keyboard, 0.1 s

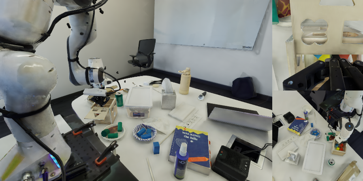R -254 507 787, -2 100 0, -99 -2 13, 0. Camera 626, -1 44 90, 100 3 0

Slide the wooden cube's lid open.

> x1
